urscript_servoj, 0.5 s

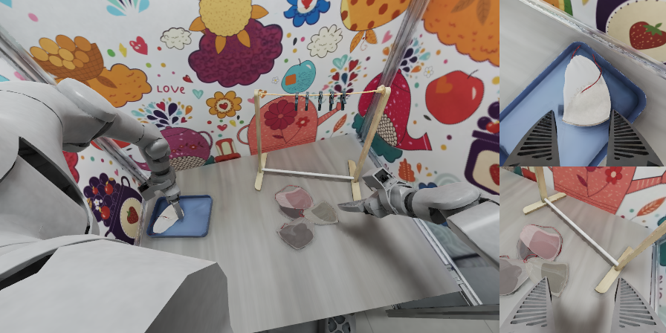R joints -66 -38 -15 -130 0 -62 27, 441 -151 142, 47 31 -83, 70 -70 14, 119. L joints -31 49 154 -61 102 -32 28, 323 562 36, -22 13 -97, 59 81 -2, 98. Base. Head 15 54. Camera 52 41 818, 55 24 -80, 22 -97 -14
servoj([-1.1491, -0.6643, -0.2612, -2.2658, -0.0016, -1.0784, 0.4750]) # right
rq_move(3) # right
servoj([-0.5376, 0.8520, 2.6853, -1.0572, 1.7860, -0.5571, 0.4840]) # left
rq_move(47) # left
set_base([0.000, 0.000, 0.0000])
set_head([0.2581, 0.9511])

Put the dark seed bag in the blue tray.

servoj([-0.6518, 0.8983, 2.7243, -1.1732, 1.8096, -0.5983, 0.4576]) # left
rq_move(0) # left
set_base([0.000, 0.000, -0.0002])
set_head([0.2577, 0.9493])
